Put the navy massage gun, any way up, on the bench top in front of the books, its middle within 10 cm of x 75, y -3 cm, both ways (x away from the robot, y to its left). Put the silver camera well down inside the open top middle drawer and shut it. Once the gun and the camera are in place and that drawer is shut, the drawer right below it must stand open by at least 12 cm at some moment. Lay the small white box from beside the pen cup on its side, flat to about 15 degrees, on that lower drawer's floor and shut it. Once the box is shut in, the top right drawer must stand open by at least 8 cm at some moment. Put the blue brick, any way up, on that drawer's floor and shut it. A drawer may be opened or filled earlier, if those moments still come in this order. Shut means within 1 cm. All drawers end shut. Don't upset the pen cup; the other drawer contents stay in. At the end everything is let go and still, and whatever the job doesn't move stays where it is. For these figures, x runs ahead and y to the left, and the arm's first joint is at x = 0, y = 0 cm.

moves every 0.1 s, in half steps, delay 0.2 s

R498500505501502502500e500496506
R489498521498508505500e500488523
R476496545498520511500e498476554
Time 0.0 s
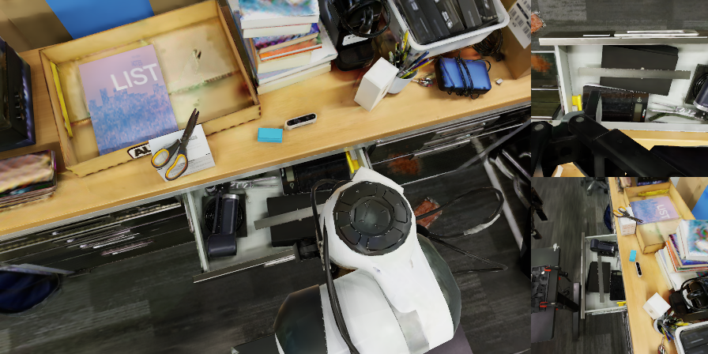C573 R527678271509599505403510477088e569616157

R462496576494532517500e496462589
R448498608491546522500e492452629
R437508638486558526500e486448667
R433524667484568525500e476454698
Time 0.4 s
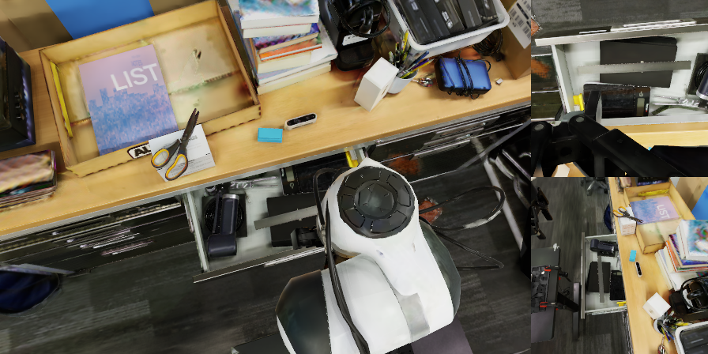C573 R525679278504600504401505489088e569613165

R433546690481578524500e464466722
R439570707479586518500e448486736
R447594717479592512500e433508742
R457616722481594505500e421532738
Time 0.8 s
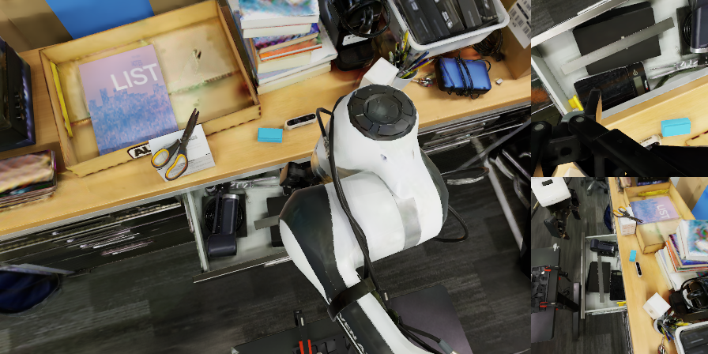C573 R518686306491600498406492532088e564608193

R466634717484594497500e412556726
R477644706489592493500e408576708
R484646691493586488500e405592684
R490640670496578484500e406600658
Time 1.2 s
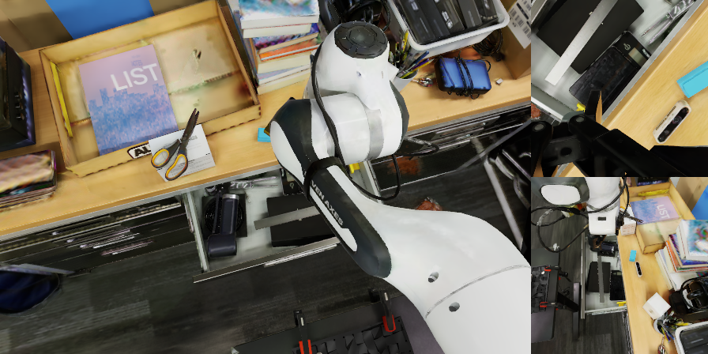C573 R516704331489599495427495569088e556612219

R494626647500568483500e414600631
R495606625505556483500e425594604
R494580600506544487500e441580577
R492548571505530492500e456558550
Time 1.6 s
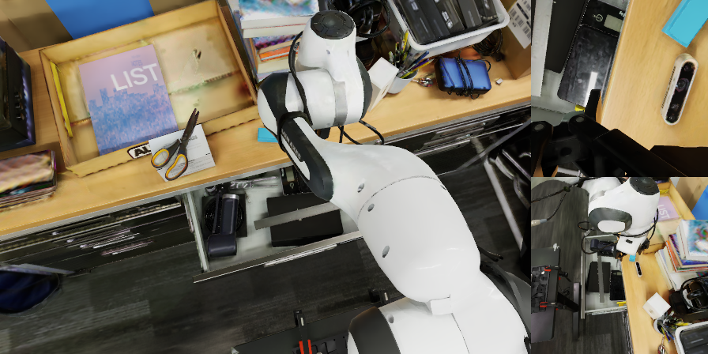C573 R517728353497600496459502591088e544625241

R491518546505518496500e472536529
R491498529504510499500
R492488520504506499500
R492488514
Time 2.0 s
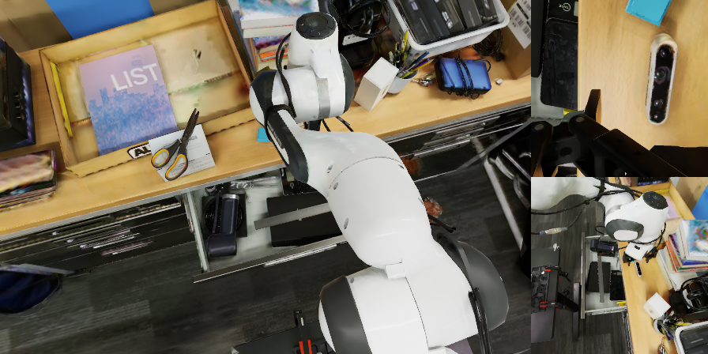C573 R517734359500600498467502594088e540631247

R493490509
R492494507
R493496505
R495500504
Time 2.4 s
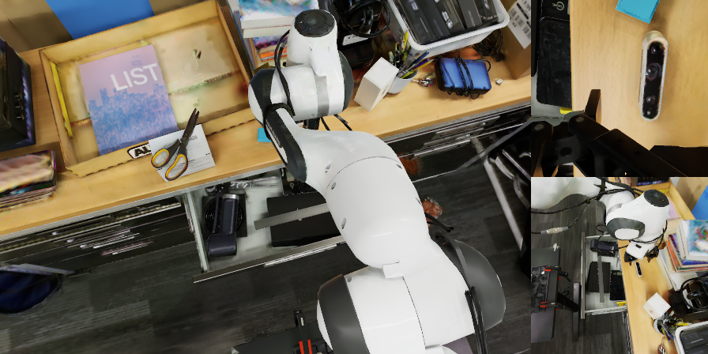C573 R517733360500600499468501595088e539632247

hold
hold
hold
R503498497
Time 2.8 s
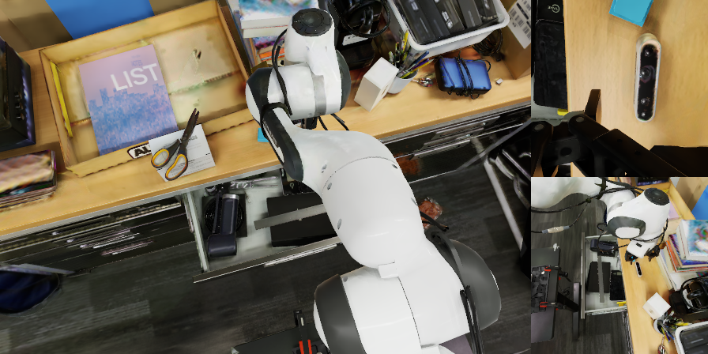C573 R516733361500600500469500595088e538632247

R501498496
R501498497
hold
hold
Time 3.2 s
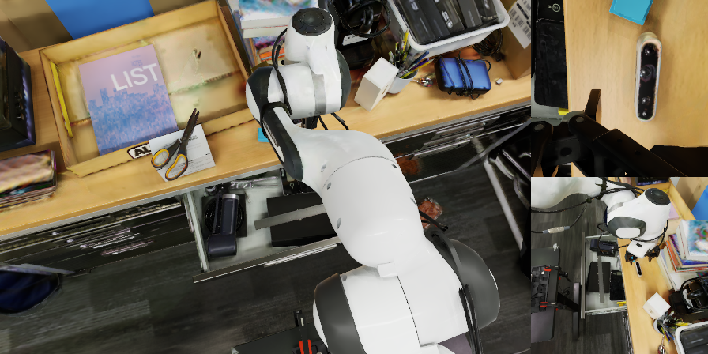C573 R516733361500600499469501595088e538632247

R506524500501500502476
R514548503501500502476
R514568503500500500476
R515582505501500502485
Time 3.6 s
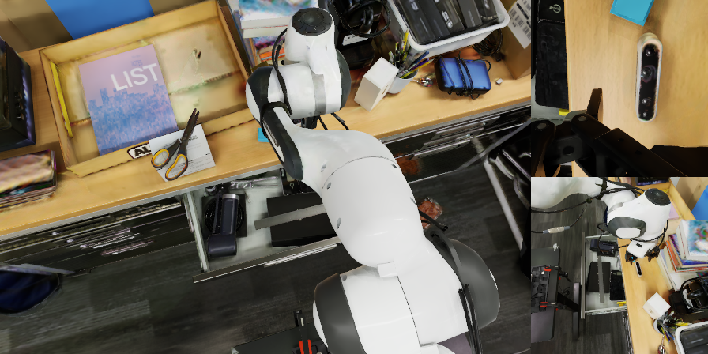C573 R517735361500600498470502595072e538634249

R511574507503498501494
R506564506
R504538505503496503500
R503520503504496505500
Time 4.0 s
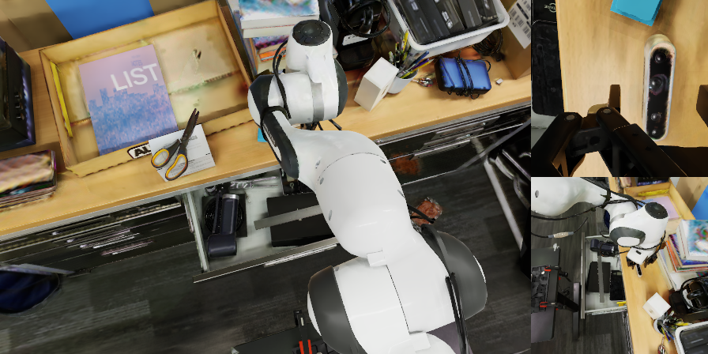C573 R518746361501600497471503596062e537637251

R501508504504496505460
R501506504504496505460
R503506501504496505460
R503506501503496503460
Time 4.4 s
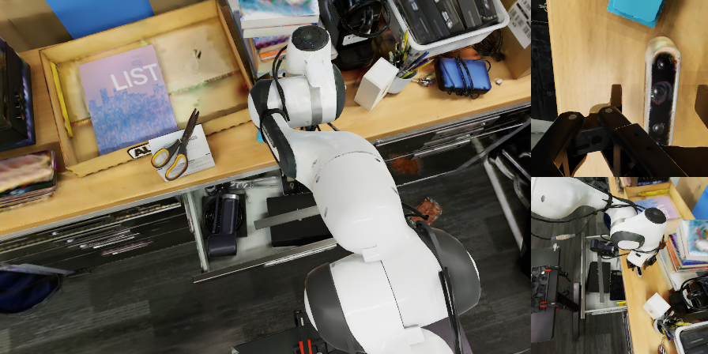C573 R518747361501600497471503596050e536638252

R503506501503496503460
R503506501503494503468
R503506501503494503477
R503506501503496503479
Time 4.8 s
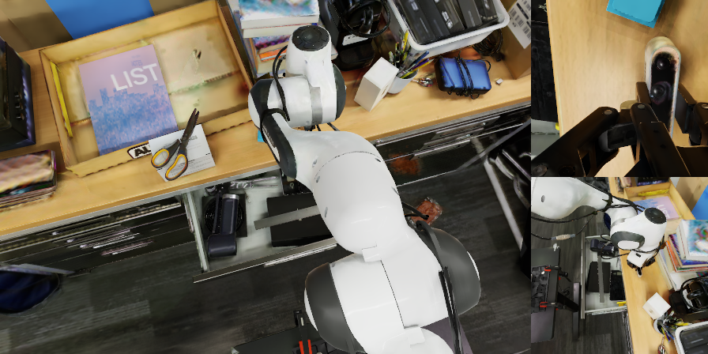C573 R518747362501600498471503596021e536638252

R501506497503498503479
R500506494501498502479
R501506491
R501506491
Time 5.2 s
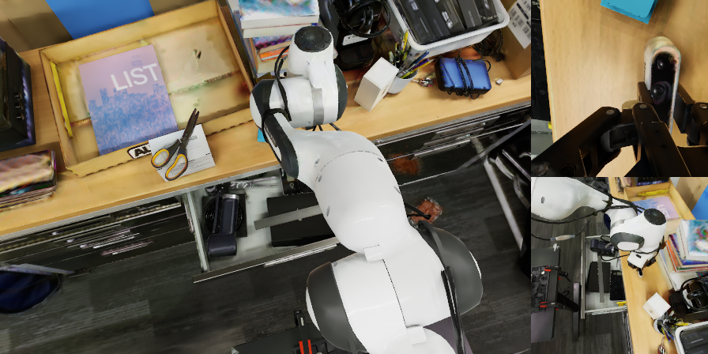C573 R518747362500600500469500595021e537637252

R501506491
R508470493
R515432495
R510412479497488499490
R504396464497476499490
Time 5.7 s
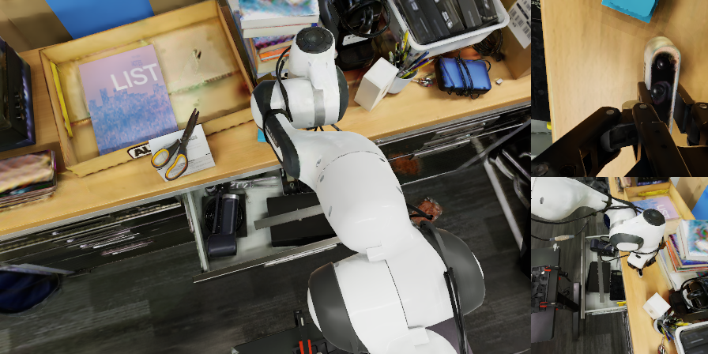C573 R519746363499600500469500595021e538636251

R485414431499454496490
R467438399499436496490
R448468368500418494490
R436484353502408493490
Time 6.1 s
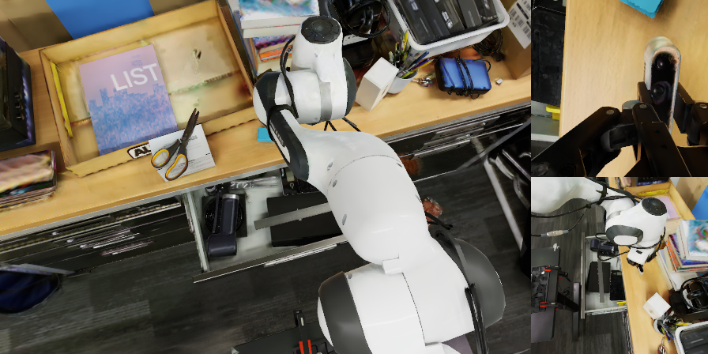C573 R516735356498600500447499585021e540629244

R434492347504402494490
R437494344504400494490
R443494348505400496490
R446492352507400495490
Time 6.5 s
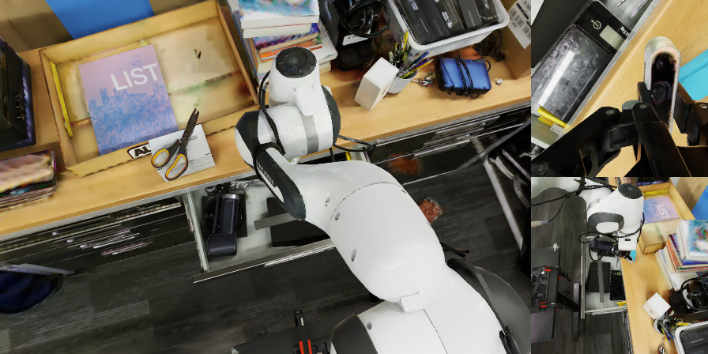C573 R504736338499600499416500554021e542621234

R451508371507410495490
R457524388507420495490
R470564428505444496490
R478598463505462496490
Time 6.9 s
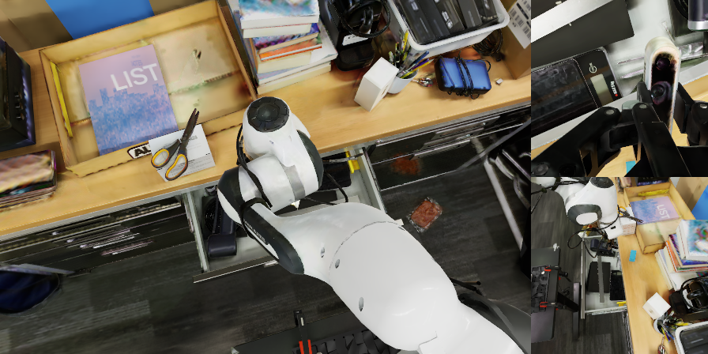C573 R493740315499600501400499505021e544616226

R488620496503480497490
R488634519503490497490
R486626533
R485614540
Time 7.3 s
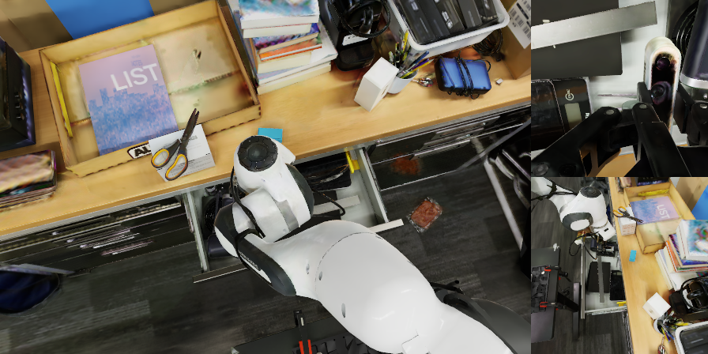C573 R491755310500600502400500493021e541618228

R485572540
R484534538
R487506535
R488492530
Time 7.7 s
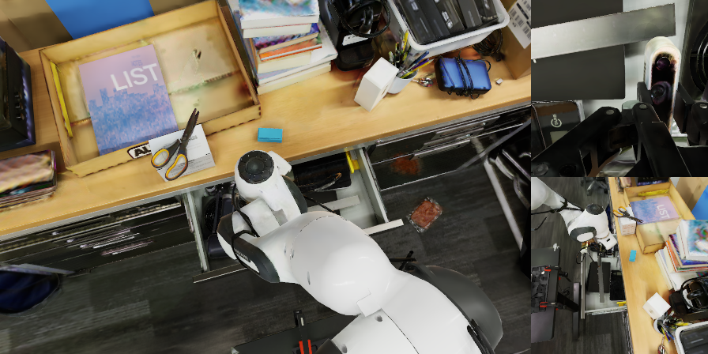C573 R491770312501600502400501492021e535624235

R488490526
R491492522
R494496517
R497500510
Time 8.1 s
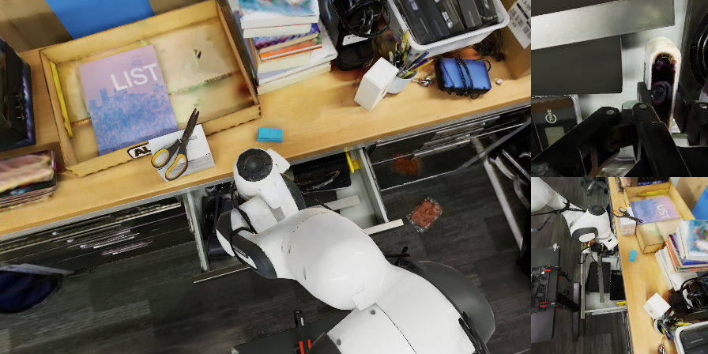C573 R489769315500600504400500492021e534625236

R501502504
hold
hold
hold
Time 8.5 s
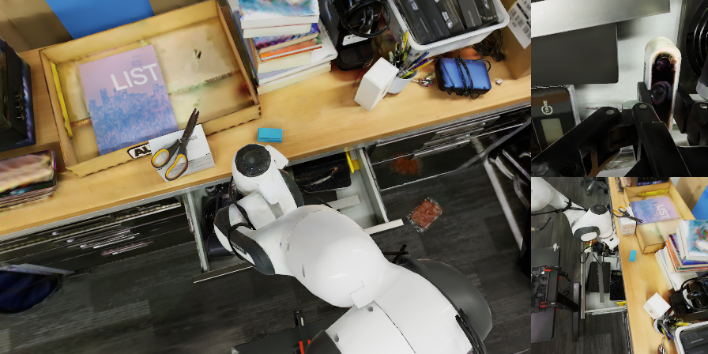C573 R489769316500600503400500492021e534626237

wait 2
R501510502
R498520505
R498532507
R497538510
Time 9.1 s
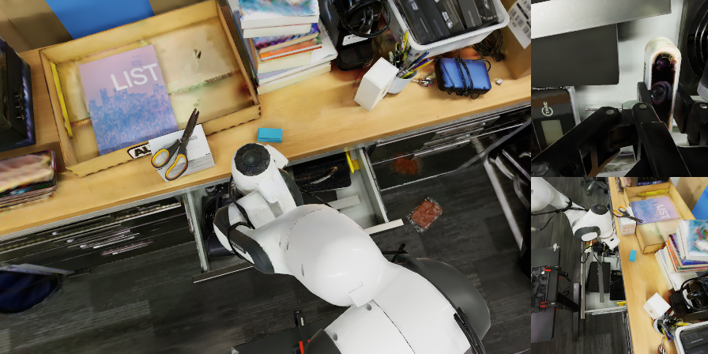C573 R489770315501600502400501492021e533627238

R497542510
R495544508
R495544508
R492544507
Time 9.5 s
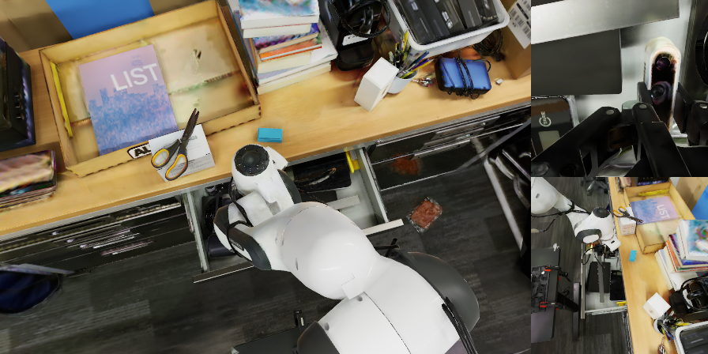C573 R490776315502600501400502492021e531630240

R491540505
R491538505
R491532503
R491526503
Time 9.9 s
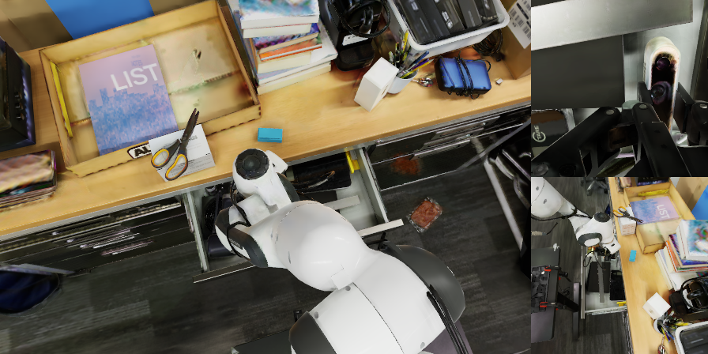C573 R490781315502600501400502492021e529632242

R491522503
R491520503
R491514503
R491510503
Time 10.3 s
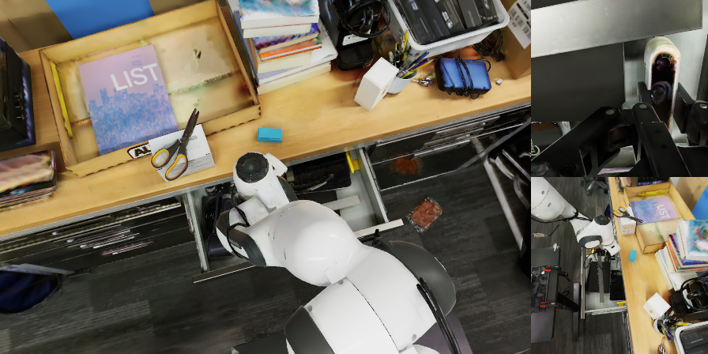C573 R490785315502600501400502492021e528634244

R491506503
R491506503
R494506502
R496506499
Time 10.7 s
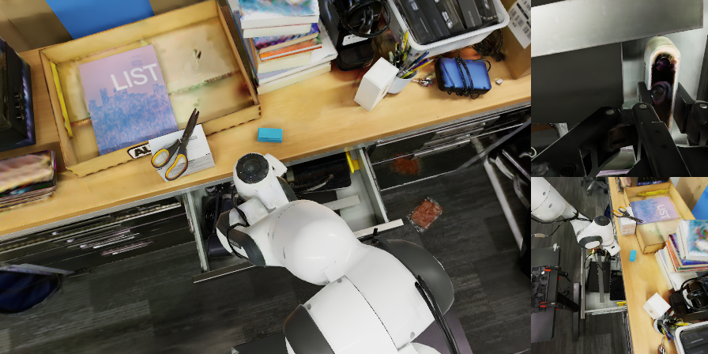C573 R489785316501600502400501492021e528635244

R499506498
R501506497
R501506496
R501506496
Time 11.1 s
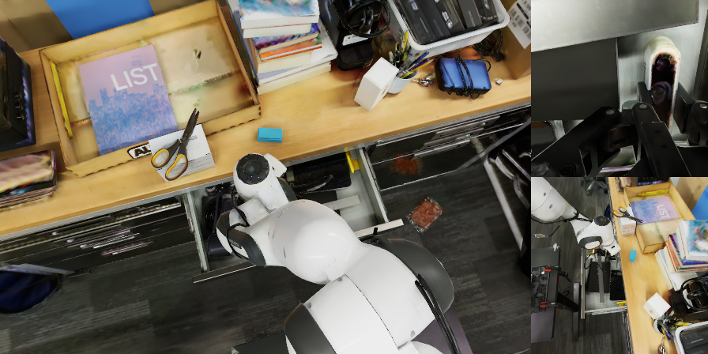C573 R489785316500600503400501492021e528635244

R501498496500500500514
R501490496500500500508
R502462495500500500513
R502434495500500500507
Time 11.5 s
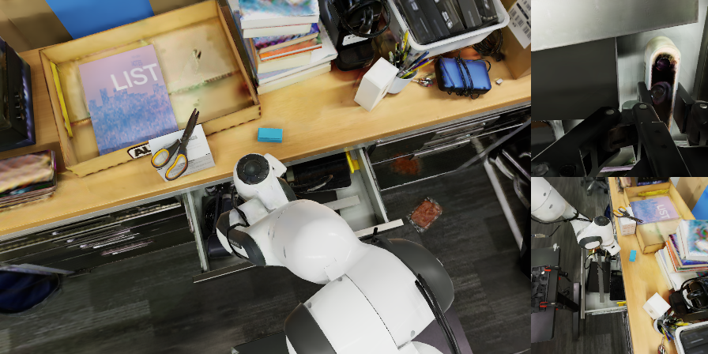C573 R488785316500600503400501492028e529634244

R503396490
R504366482
R495358463499502496505
R486362445499504496505
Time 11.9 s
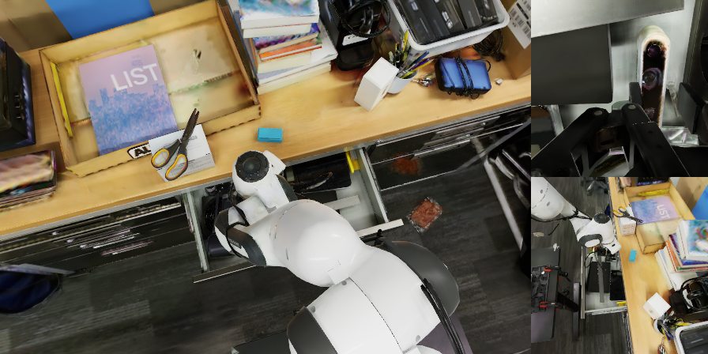C573 R486775318498600504400499492034e531630240

R463400422502510495518
R445436407504516492514
R431466398505518492526
R424484398505520492518
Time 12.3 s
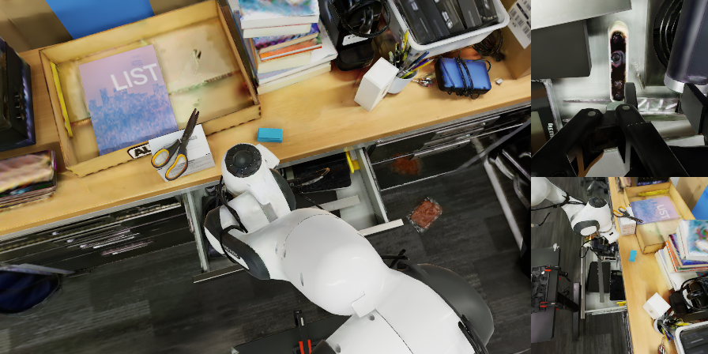C573 R477762310497600505400498496051e532624233

R455486429506516494514
R489484464506512494508
R516482492506508494500
R527480505505506496500
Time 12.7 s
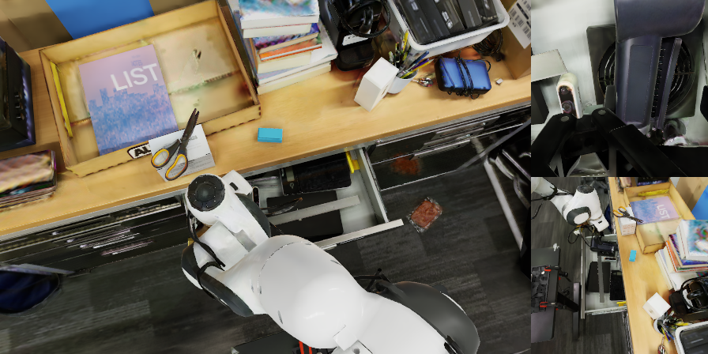C573 R466763298499600505400499501067e529623228

R527480503505506496500
R521480499505504496500
R515482495
R507484491
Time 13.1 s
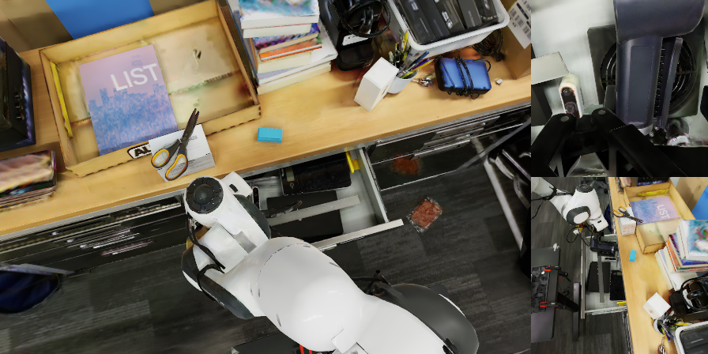C573 R469762300500600507400500503067e530622227

R504490492
R502496495
hold
R503504501
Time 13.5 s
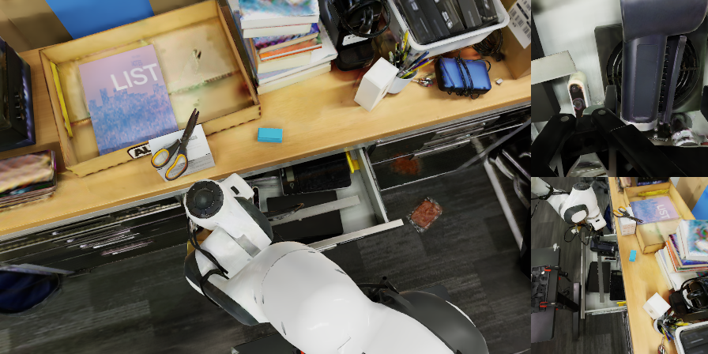C573 R469760299501600508400500504067e530621226

R501504502
R499502503
hold
hold
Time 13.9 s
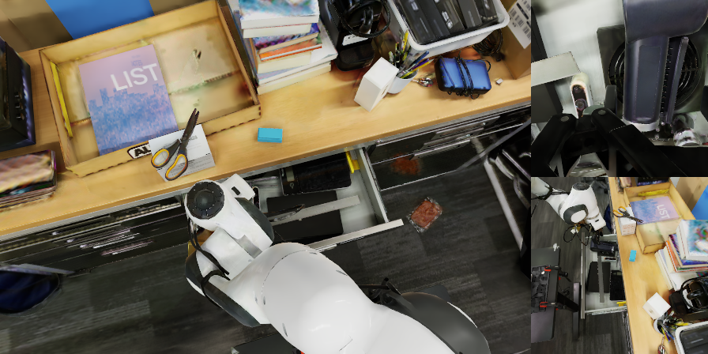C573 R470760299501600508400501504067e530621226

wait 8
R499502503
R498530501
R498560501500504500500
R496582501
R492594503
R489590506
R488582507
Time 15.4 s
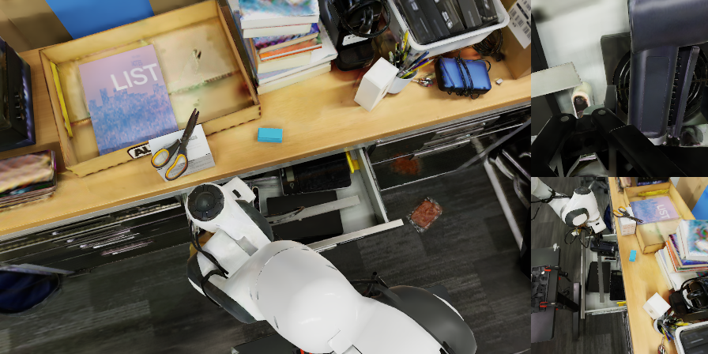C573 R471769298503600507400503504067e527624228

R488566507501504504500
R488552507502504506500
R485532505500504506500
R487516505500504506500
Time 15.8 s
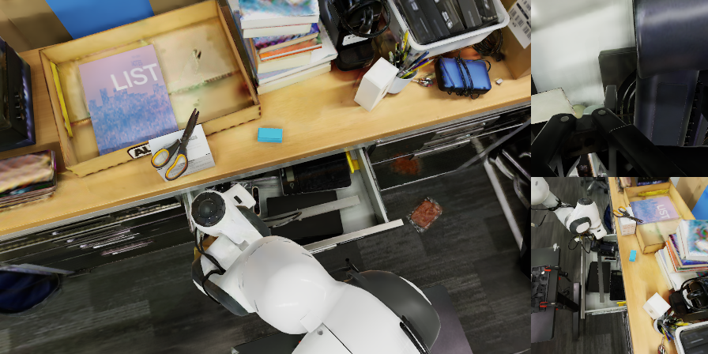C573 R471780298504600507400504504067e522630232

R486506503500504506460
R488502502501504508460
R490502502501506508460
R492504501500506506460
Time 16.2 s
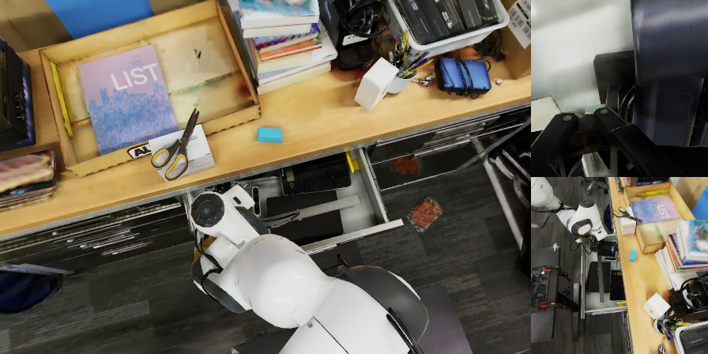C573 R470782299504600508400504504055e520632234

R496504499500504506460
R497504499499504504460
R497504499499504504460
R497504499
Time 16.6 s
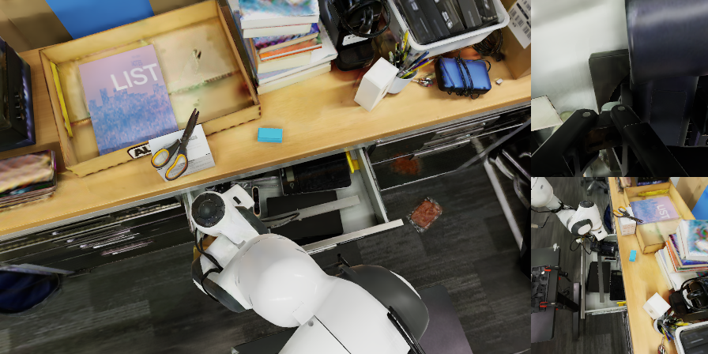C573 R470782299503600508400503505046e520632234

R497504499
R499504496
R499504496
R501504496
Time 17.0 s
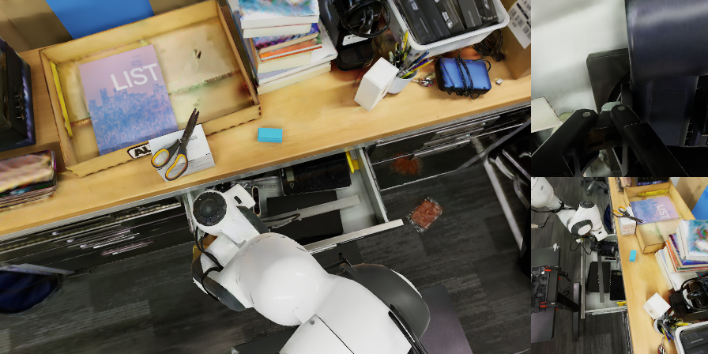C573 R469782299502600507400501507046e521632234

R506462498
R512418498
R525374499
R540334498
R561308493
R579298488
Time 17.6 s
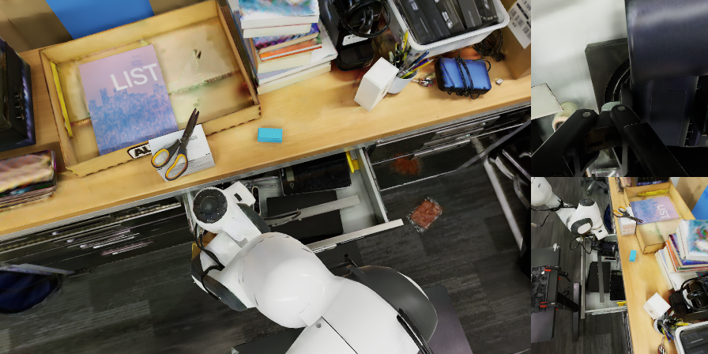C573 R469774301500600508400500508046e525628231

R595302491499494496490
R604310492499492496490
R610334509499492496490
R611356525499492496490
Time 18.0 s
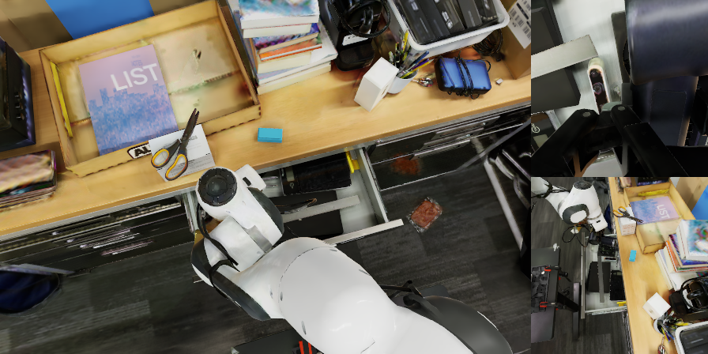C573 R477749303500600507400499509046e538617223

R613388553499492496490
R610412575499492496490
R607440601497492497490
R600458623494492496490
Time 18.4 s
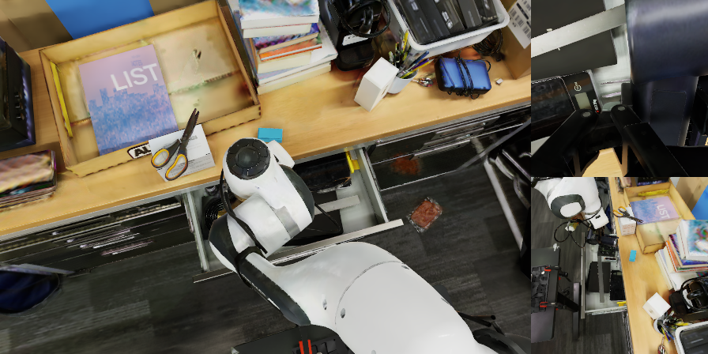C573 R495732313500600507400499508046e549612218

R594470640492492496490
R589480651490492497490
R585484658490492497490
R582486662490492497490
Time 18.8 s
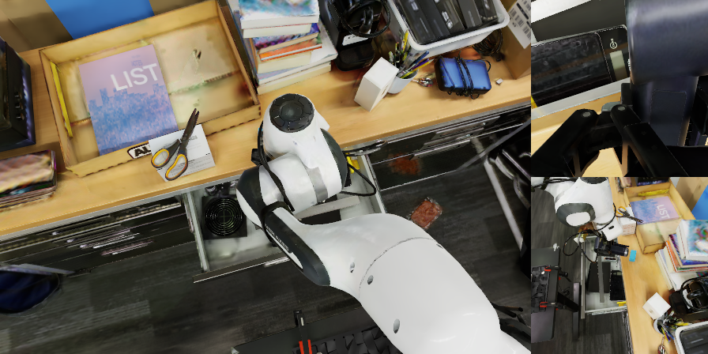C573 R509729329500600506400500507046e549614224

R580484662490492497490
R580484662491492499490
R568498646493492498490
R557514628493492498490
